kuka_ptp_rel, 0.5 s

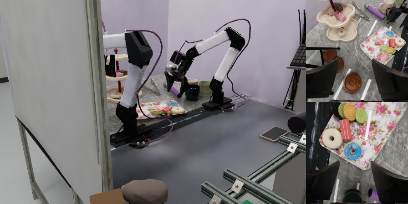R joints 35 69 38 -35 -40 -57, 151 -97 99, -9 71 -70, 98 18 5, 86. L joints 26 72 65 -76 70 83, 250 270 247, 45 -83 -34, -88 -47 0, 85. Camera -881 879 583, 73 -58 -36, -62 -78 0

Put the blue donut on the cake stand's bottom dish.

R: PTP_REL {A1 0.08, A2 -0.15, A3 -0.28, A4 0.24, A5 0.08, A6 0.02}
R: GRIP(86.3)
L: GRIP(85.9)
